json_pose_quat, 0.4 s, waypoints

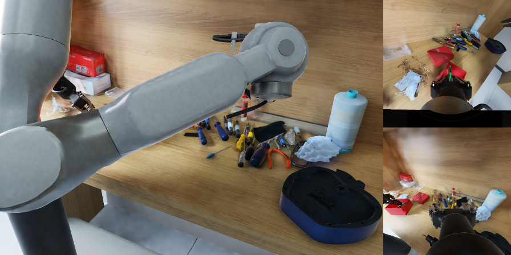R 292 -436 209, 74 34 -58, 41 -91 -2, 89. L 246 -37 58, 33 -56 -76, -62 -74 27, 13. Camera -392 -636 541, 77 38 -51, 44 -90 0
{"right": {"position": [0.292, -0.436, 0.209], "rotation": [0.103, -0.869, -0.184, -0.447], "gripper": 0.089}, "left": {"position": [0.246, -0.037, 0.058], "rotation": [0.230, 0.897, -0.278, 0.257], "gripper": 0.013}}

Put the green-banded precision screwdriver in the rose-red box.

{"left": {"position": [0.250, -0.039, 0.045], "rotation": [0.203, 0.922, -0.272, 0.189], "gripper": 0.000}}
